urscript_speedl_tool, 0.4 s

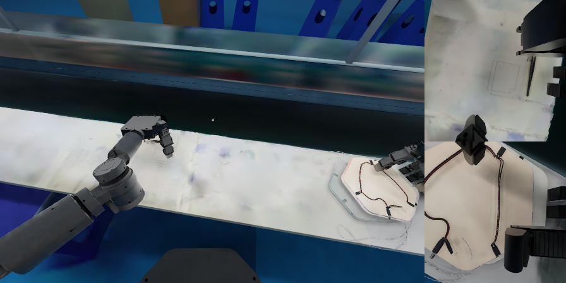R 659 560 245, -33 93 13, -91 -35 21, 122, tips -62 -29 152, -102 -168 146, -76 -186 143, -5 -90 65. L -186 547 356, 26 91 -31, -44 40 80, 124, tips -62 49 146, -90 185 128, -72 216 121, -11 105 33. Camera 623, 1 83 56, 100 -1 0

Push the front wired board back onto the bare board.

speedl(in_tool([0.025, 0.038, 0.011, -0.01, 0.00, 0.00]), a=5) # right
rq_move(0) # right
set_thumb([0.000, 0.000, 0.000]) # right
set_index([-0.007, -0.009, -0.002]) # right
set_middle([-0.007, -0.010, -0.002]) # right
set_ring([0.000, 0.000, 0.000]) # right
speedl(in_tool([0.000, 0.000, 0.000, 0.00, 0.00, 0.00]), a=5) # left
rq_move(9) # left
set_thumb([0.000, 0.000, 0.000]) # left
set_index([0.000, 0.000, 0.000]) # left
set_middle([0.000, 0.000, 0.000]) # left
set_ring([0.000, 0.000, 0.000]) # left
